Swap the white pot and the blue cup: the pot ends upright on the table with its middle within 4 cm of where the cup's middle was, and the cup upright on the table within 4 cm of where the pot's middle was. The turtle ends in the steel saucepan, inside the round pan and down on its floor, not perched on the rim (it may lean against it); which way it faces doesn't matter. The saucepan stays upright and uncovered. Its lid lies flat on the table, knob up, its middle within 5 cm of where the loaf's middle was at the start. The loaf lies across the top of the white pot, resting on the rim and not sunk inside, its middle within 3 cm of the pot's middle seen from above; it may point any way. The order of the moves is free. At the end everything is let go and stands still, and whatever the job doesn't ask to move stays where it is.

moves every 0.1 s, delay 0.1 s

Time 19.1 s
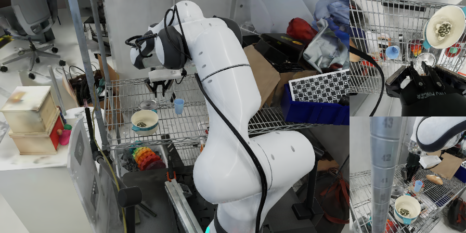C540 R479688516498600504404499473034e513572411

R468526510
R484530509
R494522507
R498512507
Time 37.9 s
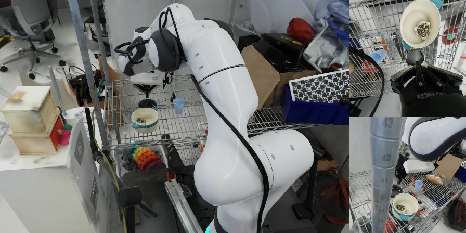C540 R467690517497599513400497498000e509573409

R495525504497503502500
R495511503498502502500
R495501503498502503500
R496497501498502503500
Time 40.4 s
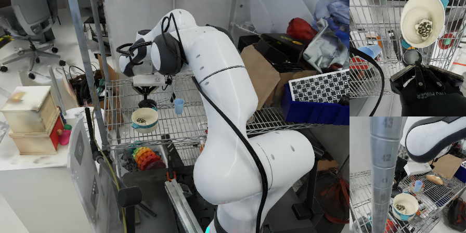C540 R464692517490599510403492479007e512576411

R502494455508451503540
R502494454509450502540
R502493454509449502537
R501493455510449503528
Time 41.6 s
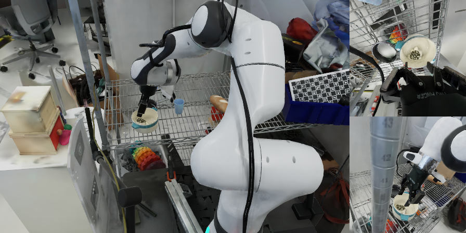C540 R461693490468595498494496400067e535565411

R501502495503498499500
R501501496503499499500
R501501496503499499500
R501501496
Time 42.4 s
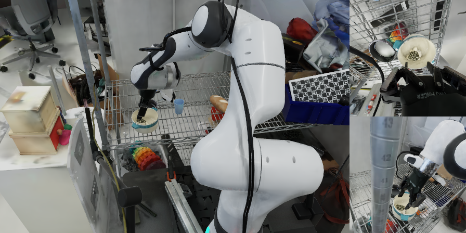C540 R460694489468595500498499400067e536565411

R502497500
R501498499
hold
hold
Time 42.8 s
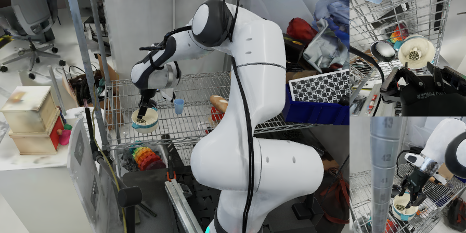C540 R461693489469595501497500400067e536564411

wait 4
R500509503500501500500
R499518504500502500500
R499525505
R497531506
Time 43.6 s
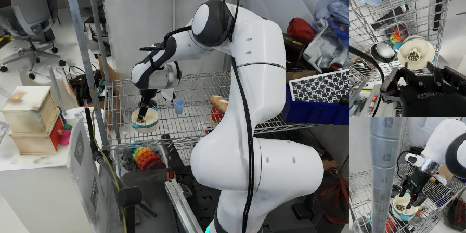C540 R462694488469595500495499400067e536564411

R495533507
R493532508
R493528509
R493525510
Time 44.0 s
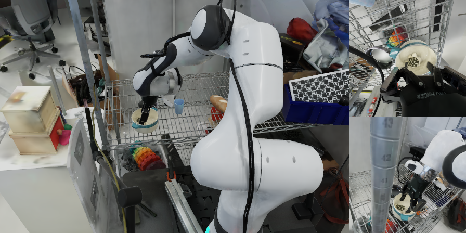C540 R463702487470595500495498400067e535568413

R493519509
R493514509
R494510509501500501479
R494507509501500501479
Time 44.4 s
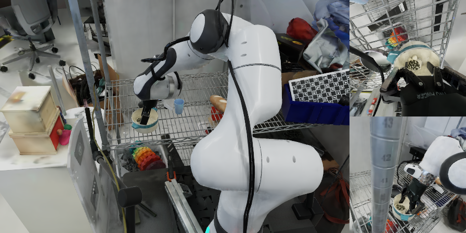C540 R462705487469595500495498400066e535571414

R495506508501500501482
R495506506501500500492
R496506504
R497504503
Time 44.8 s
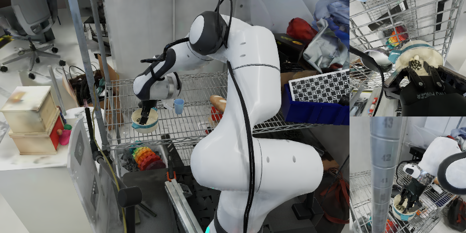C540 R462706489469595500494499400046e535572415

R498505502
R499507502
R500509501
R500510500
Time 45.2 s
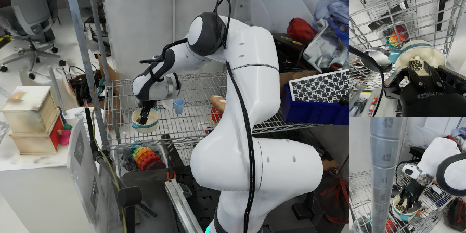C540 R461707489469595501494499400046e534572415

R500508500
R500506500
R500505500
R500504500
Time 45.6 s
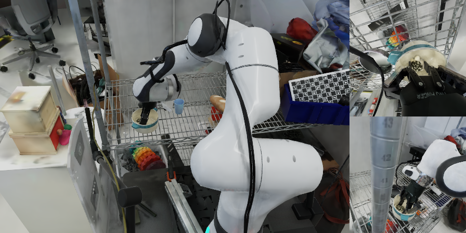C540 R461708489469595501494499400046e534573415

R500504500
R500503500
R500503500
R500502499
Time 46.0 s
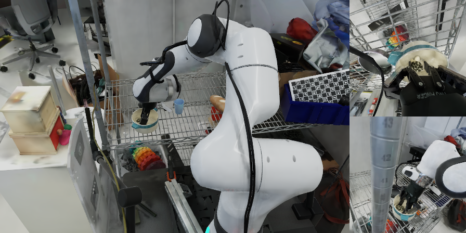C540 R461709489469595501494499400046e534574415

hold
hold
hold
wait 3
R500499500500500500460
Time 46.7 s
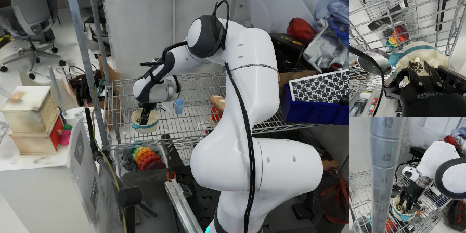C540 R461709489469595501494499400046e533574416

R500500500500500500460
R500500500500500500460
R500500500500500500460
R500500500500500500460
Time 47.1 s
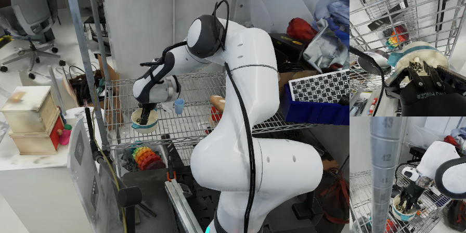C540 R461709489469595501494499400041e533574416

R500500500500500500460
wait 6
R500495499
R501490499
R501485498
R501480497
R503470494
R505461489499502500490
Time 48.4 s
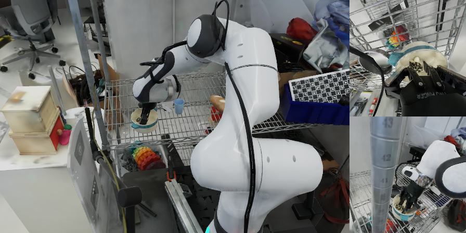C540 R461708490469595502494500400041e534573415

R506445489498503500490
R507432489497505500490
R509435496496513499490
R510443503494522497490
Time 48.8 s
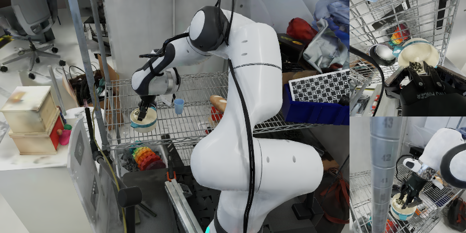C540 R461697491469595504492501400041e534567412

R511461509492534496490
R510477515491543496490
R508488520491548495490
R505492526491551495490
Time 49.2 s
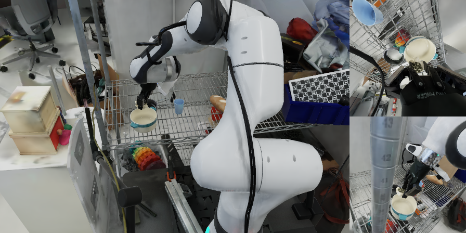C540 R463687496473596508461497408041e531560408

R503493529491552496490
R502492531491553496490
R502494533491554497490
R502498534491554497490
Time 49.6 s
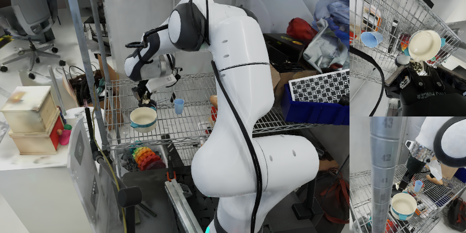C540 R465685504483598514421495439041e521561407

R501507533491553497490
R501514532491552497490
R499528528493537499490
R498539524495523500490
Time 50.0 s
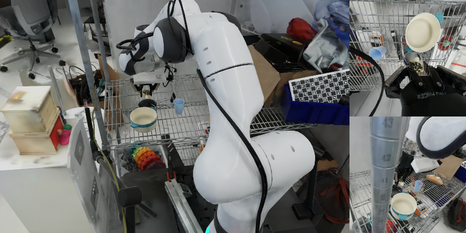C540 R466685513494599513401496486041e512567408

R499544516496512501490
R500543509496507501490
R500529505496505501490
R498515503497504501490
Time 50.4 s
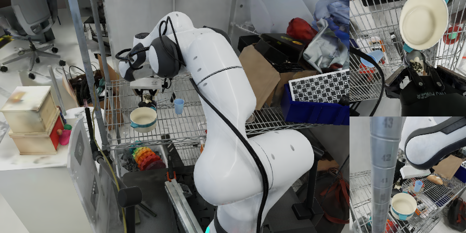C540 R466697518497599512400497498041e509578412

R498504502497503502490
R499499500497503501490
R500499498497503501490
R501500496496503501490
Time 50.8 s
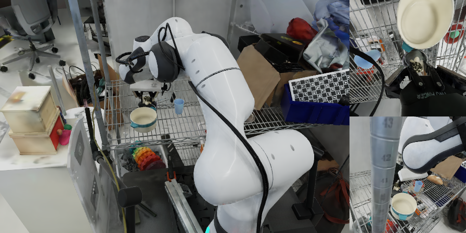C540 R466699519496599513400497498041e509582413

R501501496497502501490
R501502498
R501502499
hold
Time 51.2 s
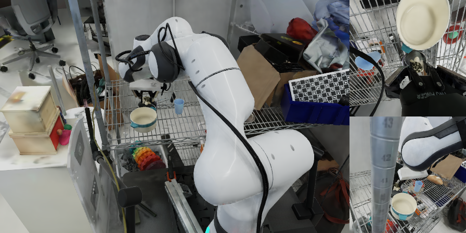C540 R466699518496599510400496500040e509582413

hold
hold
hold
hold
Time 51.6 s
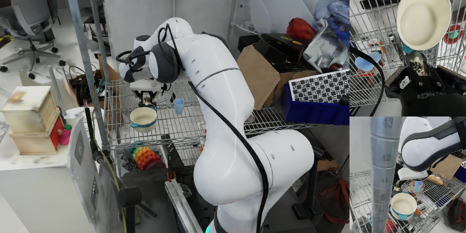C540 R466699518496599510400496500040e509583413

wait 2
R498505500
R497510500
R497515501
R497519503
R496520504
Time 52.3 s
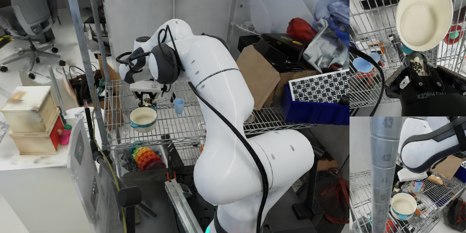C540 R466701518496599509400496500040e509584413

R496519505
R496514505
R497509505
R497504504501500501514
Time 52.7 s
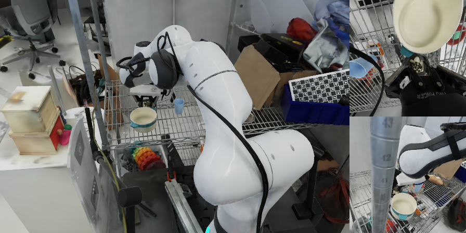C540 R465707518496600509400496500040e508589414

R498501503501500501510
R498500502501500500510
R499500501
R499490500
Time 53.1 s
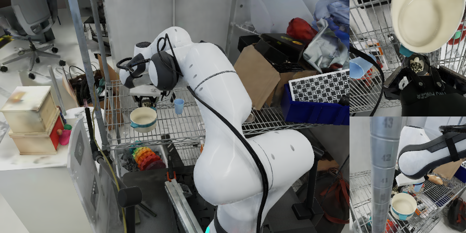C540 R465707519496599509400496500050e508589414

R500479498
R501460496
R503443494
R511443478498499499487
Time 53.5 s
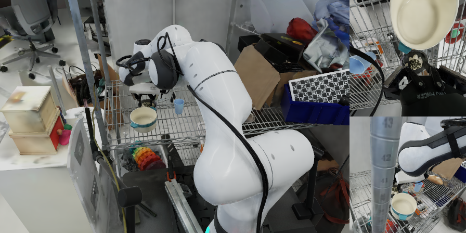C540 R464702521495599511400495500050e509587414

R519449462495497498487
R530467438493495496491
R540482421491492495500
R543491416491490495500
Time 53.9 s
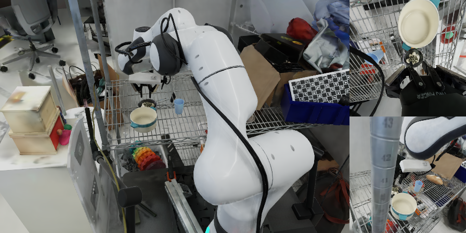C540 R466690516495600509400495499038e511575410

R542494418493490496500
R534500436496492497500
R526505451498493498500
R518504468499495498500
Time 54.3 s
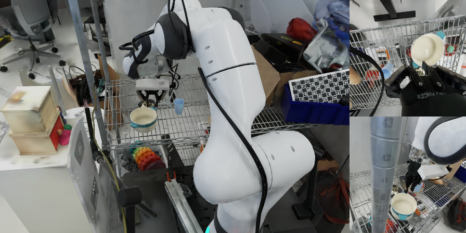C540 R475691498498600500400498494038e514562405

R512501479500496499500
R509497487501496499500
R508494491502497499500
R508492492502497499500
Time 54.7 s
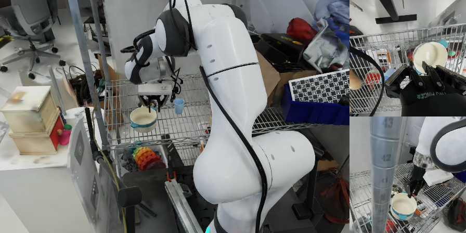C540 R477693493499600499400499493038e515560404

R508492492501497499500
R507494492
R505497493
R503500495
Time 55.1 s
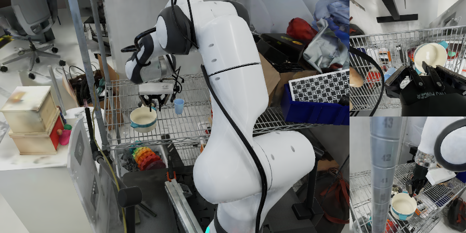C540 R478691492499600500400499491038e515558403

R501502497
R500503499
R499502501
R499501502
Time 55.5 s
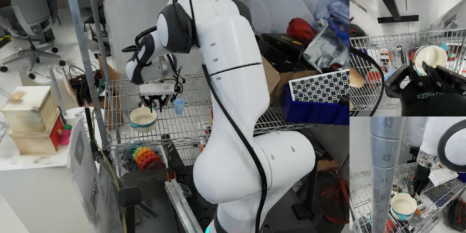C540 R479691491500600500401500490038e516557402

R499501503
R499501503
R499501503
R499501503
R499501503
R499501503
R498510504
R498520505
R498529505
R498535506
R498533506
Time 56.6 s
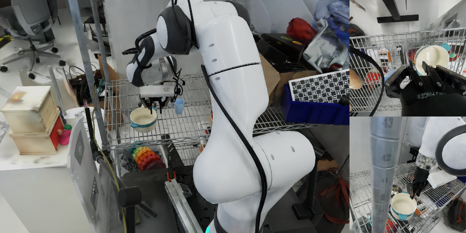C540 R479695491499600500401499490038e515559404

R499529506
R499519505
R499511505
R499505504501500500462
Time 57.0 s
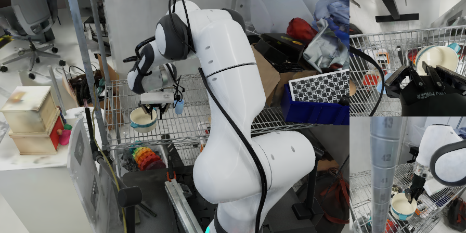C540 R479702491499600499401499490038e514563407

R500502503501500500462
R500502502501500500465
R501503501500500500475
R501503500500500499484
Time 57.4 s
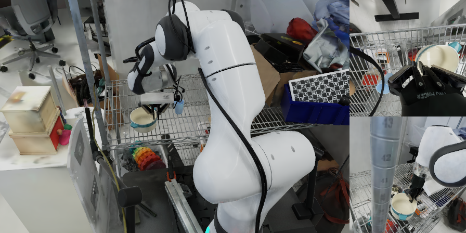C540 R478703492499600500401499490011e514564407

R501503499500500499494
R502494494500500499495
R504484489500500499495
R508476488500500499495
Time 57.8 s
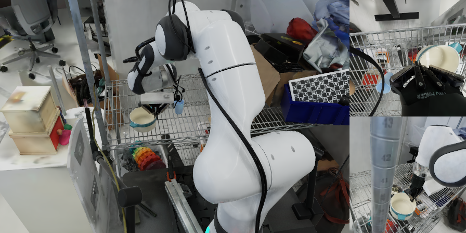C540 R478702492499600500401499490004e515564407

R513470487
R531474484
R547479481
R569485477
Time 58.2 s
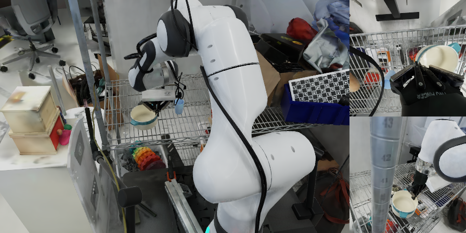C540 R481698492499600501401499490004e517560405

R584488474
R594489475
R597489476
R595488482
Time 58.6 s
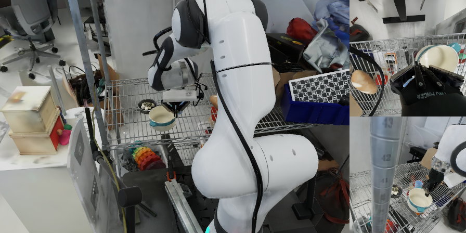C540 R505698489500600500400500490004e526555404

R593487488
R589487497
R586488505
R574490508
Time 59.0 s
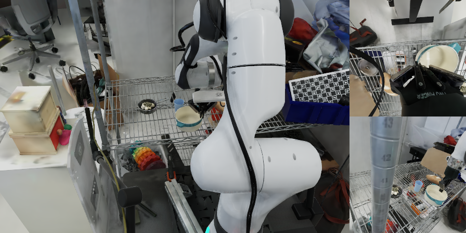C540 R534697488500600500401500490004e538552403

R563492510
R541500508
R523509506
R507511503
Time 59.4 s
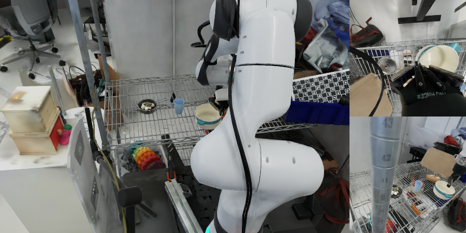C540 R555696490501600502401501490004e546552403

R499508502
R497503502
R497498503
R497496503
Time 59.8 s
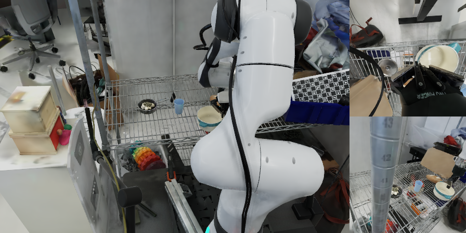C540 R556699490501600501401501489004e547554404

R497496502
R497497500
R498498499
R499498498
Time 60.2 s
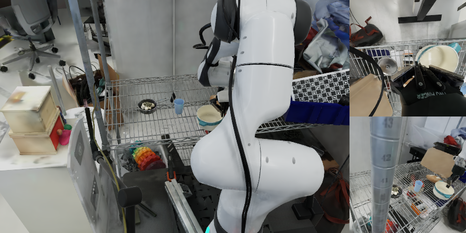C540 R556698491500600501401500490004e547555404

R500499498
R501499498
R502499498
R502499499
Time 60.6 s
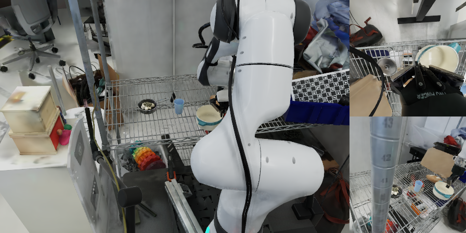C540 R555698491499600500401499490004e547555405

R501499499
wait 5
R501503500
R501508501
R501512502
R501516503
R501516503
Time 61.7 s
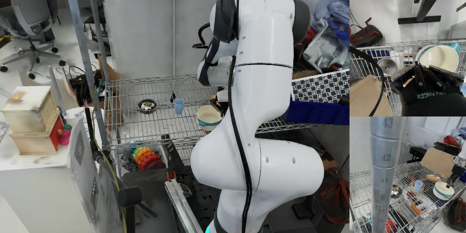C540 R555699491500600500401500490004e547555405

R501514505
R501511506501500500532
R501508506501500500532
R500507505501500500530
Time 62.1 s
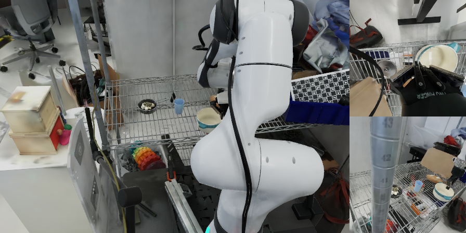C540 R556701490500600499401500490010e547556405

R500507504501500500521
R500498500501500500512
R499488497
R498472497
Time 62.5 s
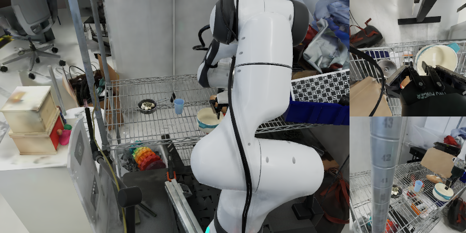C540 R556701490500600499401500490036e547556405

R496457497
R484458500500500501540
R472465503500500501540
R452480511499500501540
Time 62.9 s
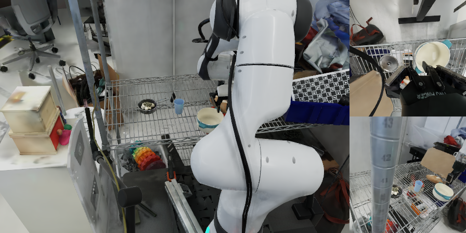C540 R554691493500600501401500489043e546552403

R436492519499501500530
R425500528499502500521
R421504536499503500512
R422508540
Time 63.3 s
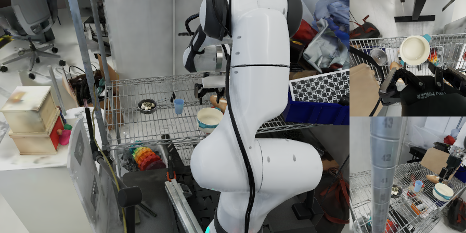C540 R536685498499600501401499487077e539551402

R426510543
R438512540
R448513537
R467519529500503498500
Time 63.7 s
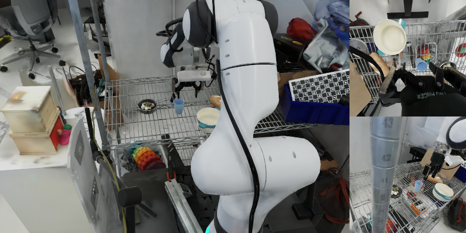C540 R512685507498600500401498488078e530558407

R482525522500503498500
R495523515500503498500
R503518510500502498500
R506511507500502498500
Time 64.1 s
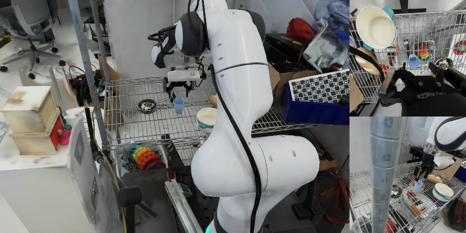C540 R504689512498600500401498488078e527565411

R506507506500502498500
R506505504500502498500
R506505503500502498500
R505506502
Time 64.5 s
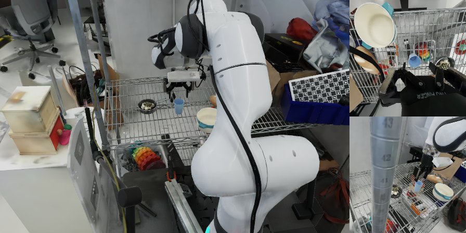C540 R505690513499600500401499488078e527567411

R503505502
R501503501
hold
R498499500
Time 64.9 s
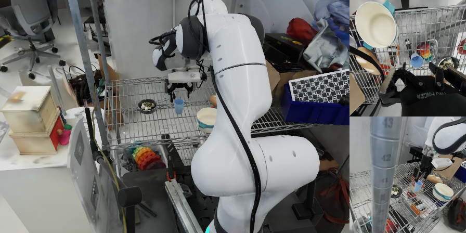C540 R506692514500600500401500490078e527568412

R498498499
R499499499
hold
hold
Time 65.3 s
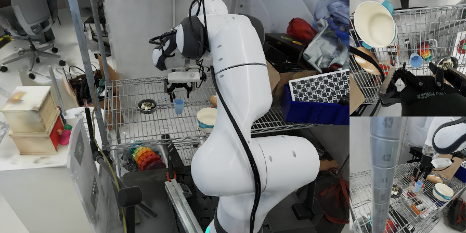C540 R506692514499600500401499490078e527568412

hold
R500508499
R499517500
R499525501
R498531503
R498529506
R497526508
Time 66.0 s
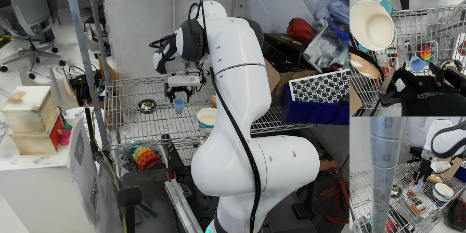C540 R506697513500600498401500490078e527571414

R497517508
R497510508
R498504508503500500460
R498502507503500500460
